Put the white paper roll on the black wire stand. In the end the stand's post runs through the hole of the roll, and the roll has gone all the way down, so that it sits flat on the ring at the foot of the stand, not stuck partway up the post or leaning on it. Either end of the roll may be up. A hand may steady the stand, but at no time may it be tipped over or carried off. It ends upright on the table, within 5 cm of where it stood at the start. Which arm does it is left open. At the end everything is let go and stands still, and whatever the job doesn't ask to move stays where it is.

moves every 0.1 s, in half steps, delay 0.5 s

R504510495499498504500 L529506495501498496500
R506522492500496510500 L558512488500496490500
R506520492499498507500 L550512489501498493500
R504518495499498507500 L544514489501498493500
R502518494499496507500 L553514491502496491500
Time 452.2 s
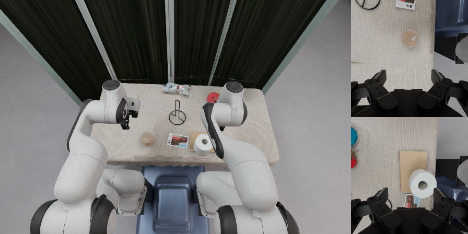C562 R559722359501600501498501400085e554640240 L432723361499600500495500400085e430640243

R506528492500496513500 L575520486502496488500
R507522495501498508500 L552514490501496493500
R501520496501498508500 L545514492499496492500
R501522496500496510500 L553516491500496490500
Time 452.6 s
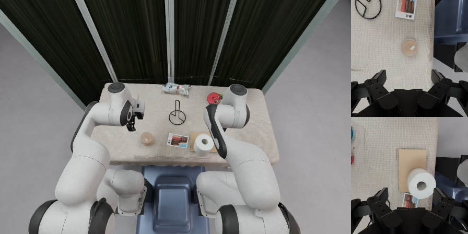C562 R560725358497600500499500400085e555640240 L441725360503600500497500400085e429640242

R505530494498496512500 L575524486502496488500
R505522497499496507500 L550518489501496493500
R500518500499496507500 L545516492501496493500
R500522497500496510500 L555518492500496490500
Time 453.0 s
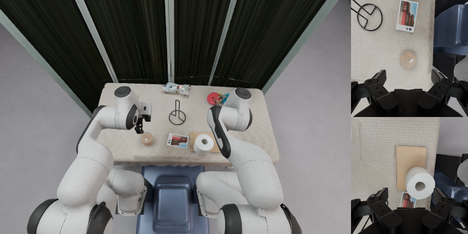C562 R561730357491600500501500400085e556640240 L452728358510600500499501400085e427641241

R505530494500496513500 L575528486500496490500
R504522498499498507500 L549522490501498493500
R501518498499498507500 L543516494501498493500
R501522498501496508500 L553520491500496490500
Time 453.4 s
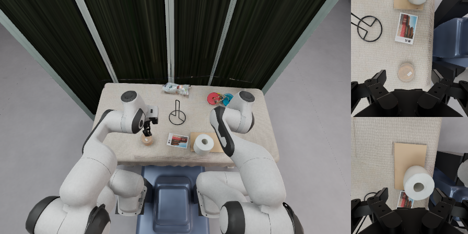C562 R562734355485599499504499400085e558640241 L463732355516599501502501400085e426641241

R504530495500496513500 L574530485500496487500
R504522495499498507500 L550524492501496493500
R501518498499498507500 L543520494501496493500
R501522498500496510500 L552520493500496490500
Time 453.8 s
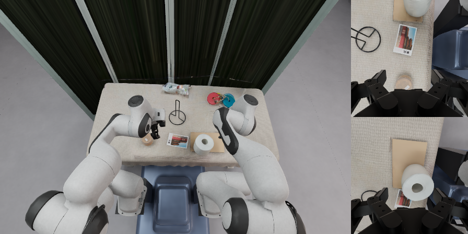C562 R562739354479598498506499400085e559639243 L474736353521598502504501400085e425640244

R505532497500496513500 L572532486500496487500
R504522501499498507500 L547524492501498493500
R500518500499496507500 L543522494501498493500
R500520497500496510500 L553524491500496490500
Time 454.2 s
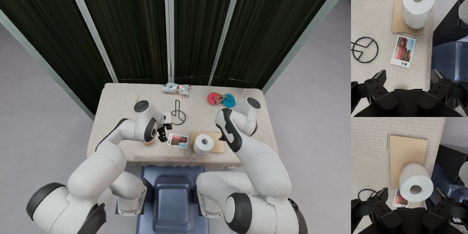C562 R563743353473596497508499400085e561638246 L485740351528596503507501400085e424638247

R505530494498496512500 L571536485502496488500
R504522498499498507500 L547528492501496493500e524490534
R500520500499498507500 L542522495501496493500
R501522498500496510500 L551524494500498490500
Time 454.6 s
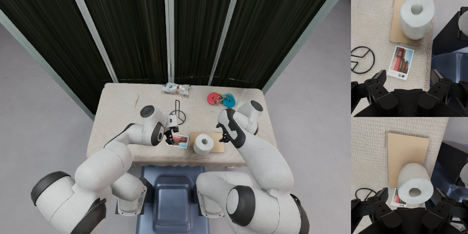C562 R564748352467594496510499401085e563636250 L496745349534594504509501400085e425636254

R505530497500496510500 L566538488500498490500
R504522501499498507500 L547530492501496493500
R500514503501498506500 L534518499501496493500
R500512500501498506500 L531514497501498493500
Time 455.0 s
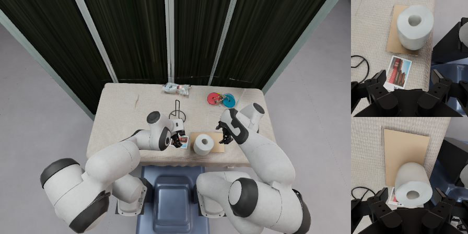C562 R564753351461592494512499401085e565635254 L507750347539592506512501401085e428633262

R501514498499498507500 L532522492499500494500
R502512501 L527520496501498496500
R502510501500498503500 L520512501
R502506501500498503500 L517510498501500496500
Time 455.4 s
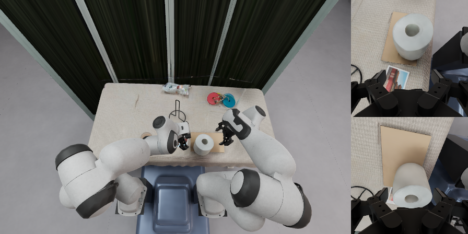C562 R565757350456590493514499401085e566634259 L517756345544589507514501401085e434632271

R500506500 L515510497
R502508501 L514508498
R500506503500498503500 L513510500500498497500
R502506501 L514510498
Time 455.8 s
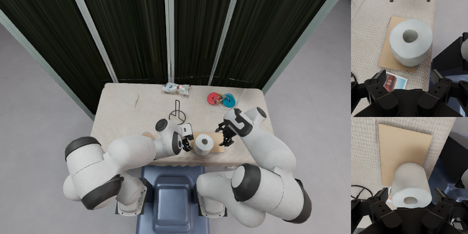C562 R565760350453588492516500401085e567634262 L522759344547588508515500401085e437632276

R502504501 L511508499
L506502499
hold
hold
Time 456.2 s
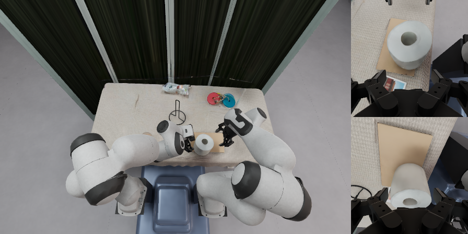C562 R565761350452587492516500401085e567633264 L525761344549587508515500401085e440632279

hold
R493530502 L504530501
R488560503 L510560503
R490554500 L510554503
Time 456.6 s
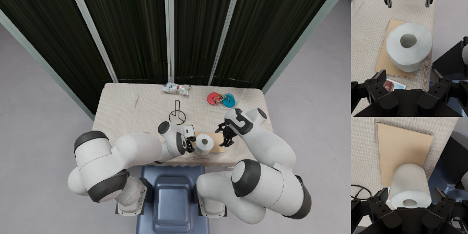C562 R565761350451587492517500401085e567633266 L526762344550586508516500401085e442632281

R489542501 L518540507
R486534502 L518532507
R478540495 L522542502
R472534493 L529534505
R472506500 L534504509
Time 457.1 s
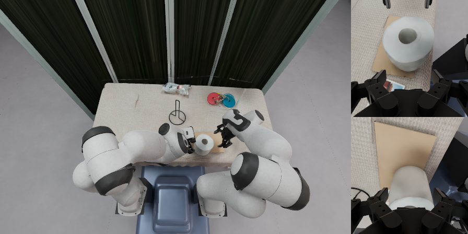C562 R564769350451587491517500401085e567633272 L527769343549587507516499401085e446633286

R473498496 L527500504
R475500490499500502500 L526500500498500499500
R475498490498500503500 L529494502500502497500
R482498493 L520492501
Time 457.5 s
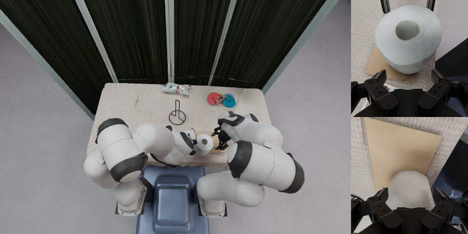C562 R561776349451587491517499401085e566632280 L530777344549587507516499401085e454637295

R485498493 L516494500
R485492493 L516488500
R487486494 L516482500
R487464494 L516460500
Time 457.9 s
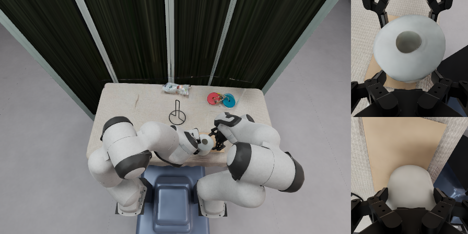C562 R556777349451587491517500401085e566632280 L535777345550586508516500401085e457638297

R486448492 L515444497
R486424492 L512420497
R488414490 L511408496
R488408490 L511404496
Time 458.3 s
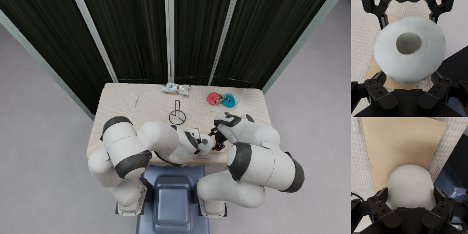C562 R556776349451587492517500401085e566632278 L536776346550586508515500401085e456638296

R488410493 L511406496500500500500
R488450493 L510446497
R488486493 L511482499
R489508491 L511504499
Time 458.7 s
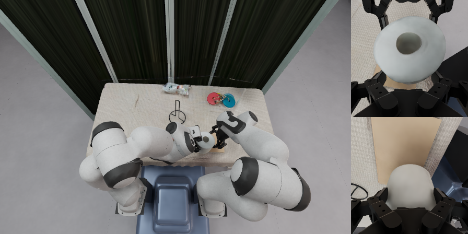C562 R556765349450586492517500401085e567633266 L536765346550586508515500401085e449634289

R488502496 L513498500
R488496496 L512490502
R488498496 L513494500
R487498494 L513494500
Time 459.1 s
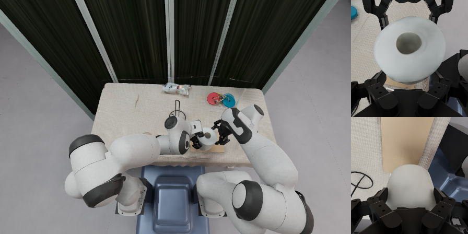C562 R556751349450586492517500401085e567636252 L536750345550586508516501401085e439632277

R488498496 L513494500
R484480498497498498500 L507476503499500492500
R479460501498498493500 L501460506499500489500
R470432512498500493500 L491432518500502490500
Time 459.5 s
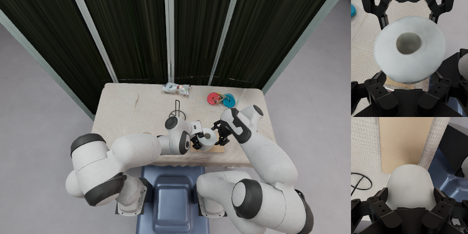C562 R556752349450586491517500401085e567636252 L536751345549587508516500401085e439632278

R464422520 L486418527
R454416538 L478410544
R446414552 L468408556
R438418558 L462414564
R436424561 L460420566
R435432566 L458428569
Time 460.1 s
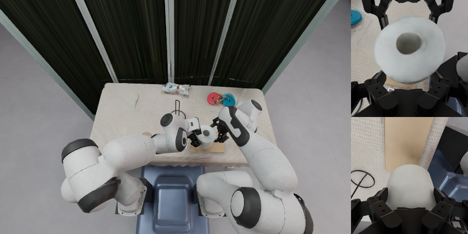C562 R553743351454588492517499401085e566637249 L533743348554584508516500401085e434632273

R432436569 L455434572
R437448560 L463446565
R447460550 L472460554
R452468544 L478468549
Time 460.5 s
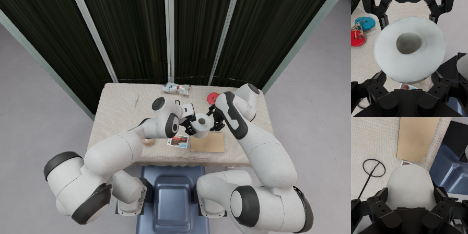C562 R544726363454589492516499401085e566636253 L524726360554584508515500401085e428633265

R463478527 L489478532
R458480530 L484480536
R454482538 L482482542
R442476553 L471476559
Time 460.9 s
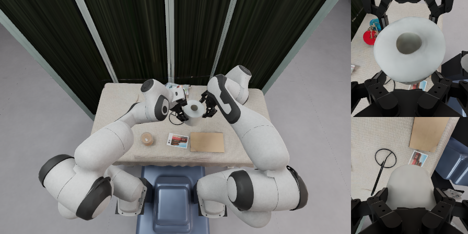C562 R534714377454588491517499401085e564633265 L514714373553584508516500401085e427632266

R456482536 L483482540
R461490530 L490490535
R458492533 L487494538
R447494544 L477494551
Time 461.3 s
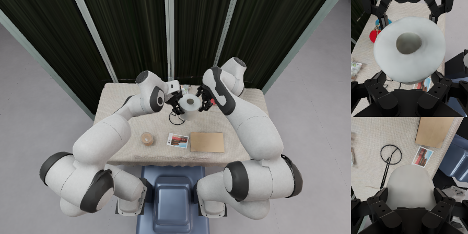C562 R528710384454588491517499401085e562632272 L508710381553584508516500401085e428632269

R452496538 L482496545
R473494514 L504494521
R475496508 L507496513
R473500509 L503502515
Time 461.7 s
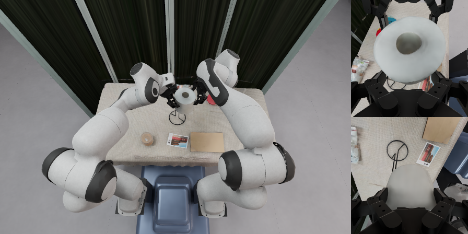C562 R521708393454588491517499401085e559632281 L501708390553584508516500401085e429632274

R468502515 L499504520
R472500513 L502502520
R475498508 L507498513
R475498506 L508498512
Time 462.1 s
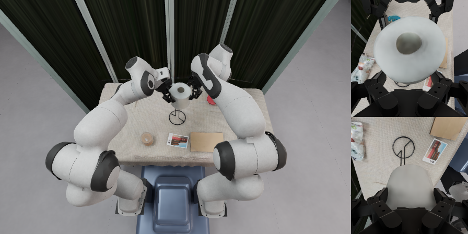C562 R516708400454589491517499401085e556632289 L496708397553584508516500401085e430631280

R475500506 L506500512
R474500507 L506500512
R478498505 L510498510
R482496501 L513496506
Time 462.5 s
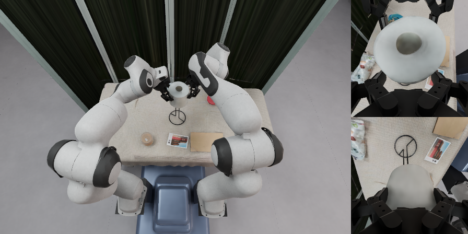C562 R513709404454589491517498401085e555633292 L493709400553584508516500401085e431631282

R485496496 L516496502
R484496495 L516496500
R484496495 L516496500
R484496495 L516496500
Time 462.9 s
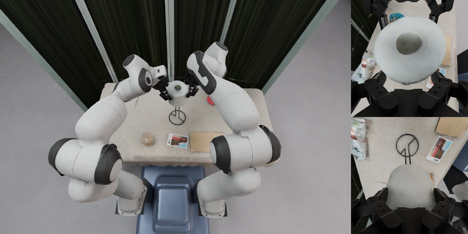C562 R512709406454588491517498401085e554633294 L492710402553584508516500401085e431632284

R484496495 L516496500
R484496495 L516496500
R484496495 L516496500
R484504495498498503500 L516504500498502499500
R485514493 L516512500497502500500
R484524495 L517520501
R485524496 L517522501
R484526495 L517526501
R484530495 L517532501
R485546496 L517546501
R484556498 L517554504
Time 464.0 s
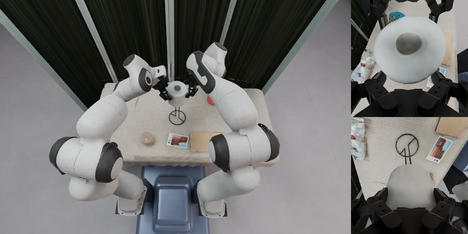C562 R511712406454588490517497402085e553634295 L491712403552585507516498401085e431632285

R484566498 L517564504
R484568498 L517568504
R484556498 L517556504
R484556498 L517556504
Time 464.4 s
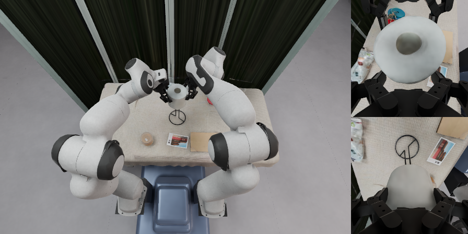C562 R511718406454588490517497402085e553634297 L491719403552585507515498401085e432632287

R484558498 L517558504
R484568498 L519566502
R484570498 L517568504
R483564502 L518564507
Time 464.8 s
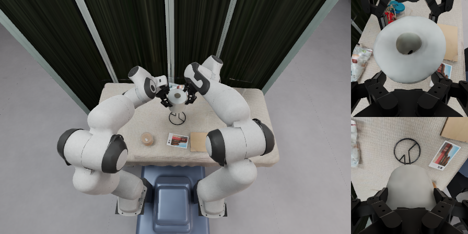C562 R511732406454588490517497402085e551635301 L491732403552585507515498401085e434633293

R484562500499500504500 L518562507
R484566500 L519566508
R484566500 L519566508
R483560502 L519560508
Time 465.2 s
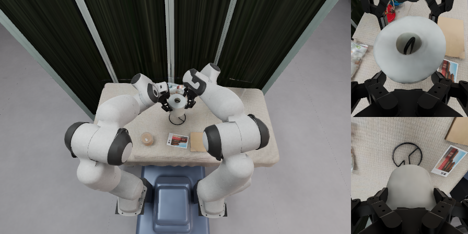C562 R511746407454588490517497402085e549637306 L491746403552585507515498401085e437634299

R483530499 L519530505
R483520499 L519520505
R483520499 L519520505
R481532498 L517532504
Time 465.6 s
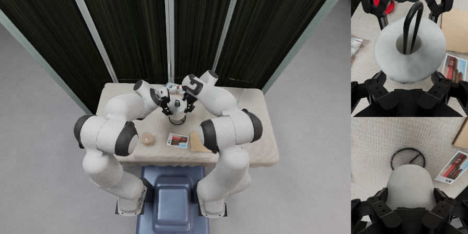C562 R511760408454588490517497402085e547641313 L491760404552585507515498401085e440637308

R483530499 L519530505
R483514499 L519514505
R484504498 L520504503
R481506498 L519506502
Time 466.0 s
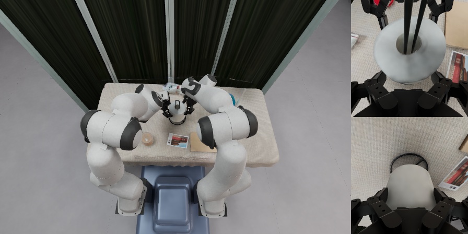C562 R512768408454588490517498401085e545643318 L491768405552585507515499401085e443640313

R481508498 L517508504
R481510498 L517510504
R483510499 L520510503
R484510498 L520510503
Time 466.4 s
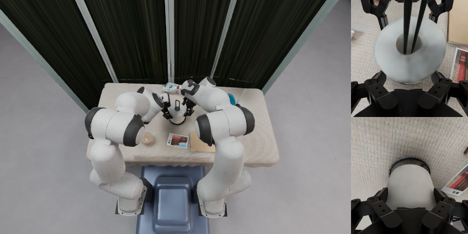C562 R512774408454588490517497401085e544646322 L491774405552585507515499401085e444642317

R484504498 L520504503
R483500496 L519500502
R481496495 L517496501
R481496495 L517496501
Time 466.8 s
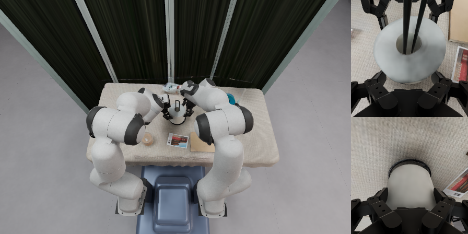C562 R511777409454588490517497401085e544647323 L491777405552585507515499401085e445643319

R483496496 L517496501
R483496496 L519496502
R483496496 L519496502
R483496496 L519496502
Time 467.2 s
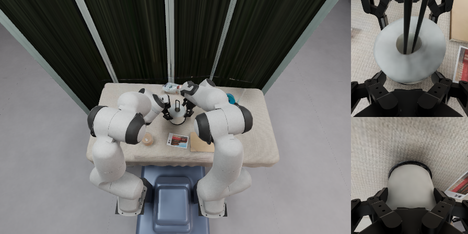C562 R512778409454588490517498401085e544647324 L491778406552585507515499401085e445644320

R493498497 L507498501
R503500500500500500500 L497500500500500500500
R514498501 L484498498
R526496503 L474496497
R540478504 L461478494
R545460505 L458460492
R546430506 L455434489
R547418505 L452420487
R543412504 L458414489
R537414502 L465414490
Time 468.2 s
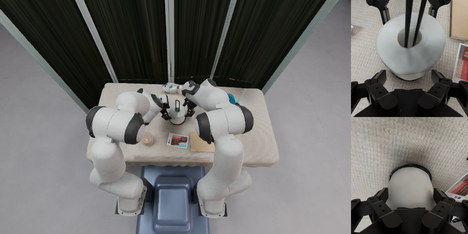C562 R515778409454588490517498401085e545647323 L488777406552585507516499401085e443643318

R520452501 L482454493
R507486498 L494488495
R500510497 L501512498
R500506500 L502506501
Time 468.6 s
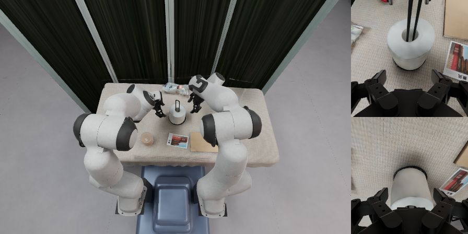C562 R524764411453588491517498401085e549643318 L479764404552585508516499401085e438638309

R500496500 L503498502
hold
hold
hold
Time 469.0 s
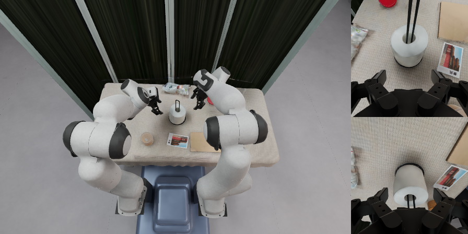C562 R528755411453588490517498402085e551640314 L475755403552585507516498401085e435635302

hold
hold
hold
hold
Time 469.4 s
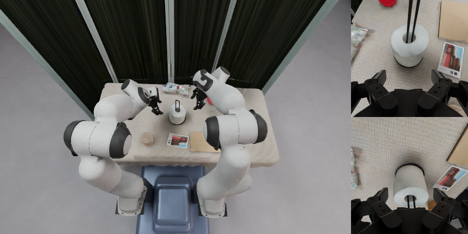C562 R527756411453588490517498402085e551641314 L475755403552585507515499401085e435635302

hold
hold
hold
hold
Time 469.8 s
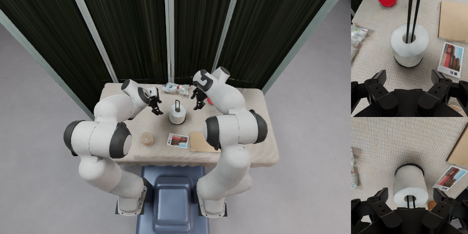C562 R527756411454588490517498401085e551640314 L475755403552585507515499401085e435635302

hold
hold
hold
hold
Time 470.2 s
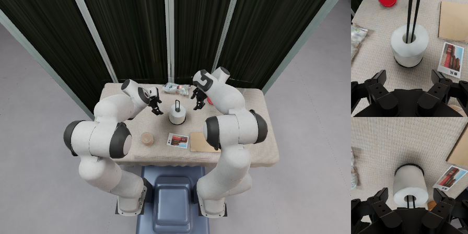C562 R527756411454588490517498401085e551640314 L475755403552585507515499401085e435635302

done
